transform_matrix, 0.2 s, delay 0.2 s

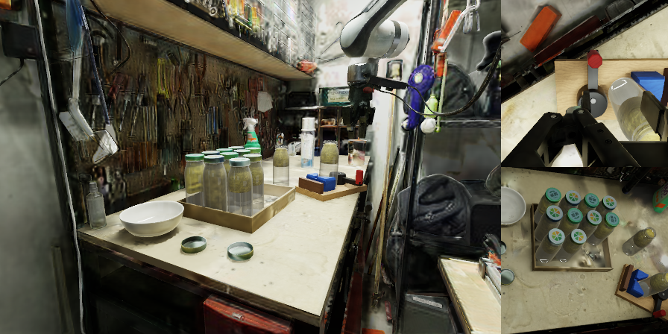R 386 -401 201, 1 2 -100, 51 86 2, 53. Camera 311 492 262, 46 -87 -19, -88 -47 -1
matrix: -0.861 0.509 0.008 0.386 0.509 0.860 0.019 -0.401 0.003 0.021 -1.000 0.201; gripper: 0.053

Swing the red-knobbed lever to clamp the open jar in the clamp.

matrix: -0.864 0.503 -0.004 0.370 0.503 0.864 0.002 -0.402 0.005 0.000 -1.000 0.142; gripper: 0.054
